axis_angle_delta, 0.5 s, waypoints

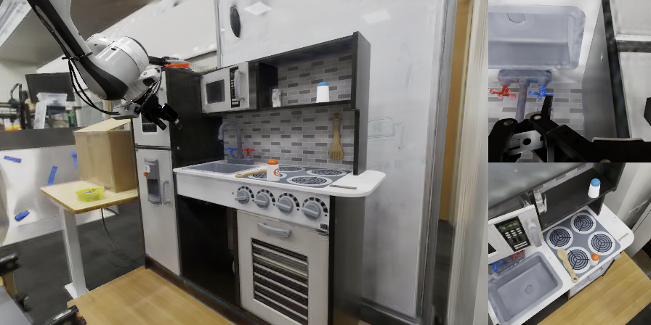R 691 238 149, 72 -4 -70, 7 100 1, 89. Camera 109 -468 146, 82 56 -15, 56 -83 -3

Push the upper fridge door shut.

position: 1.2 0.3 0.1; rotation: -0.30 0.04 0.95 1.8
